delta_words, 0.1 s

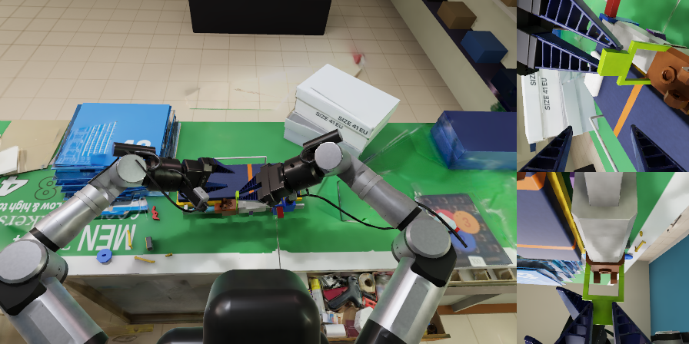R -18 730 448, -77 63 -2, 9 8 -99, 19. L -59 722 500, 85 47 24, -40 86 -30, 54. Camera 922, 3 81 59, 100 -4 0

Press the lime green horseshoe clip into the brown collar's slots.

R tipaway 0 close 19 L left 19 down 17 near 21 tipaway 1 cw 4 tipleft 2 close 21
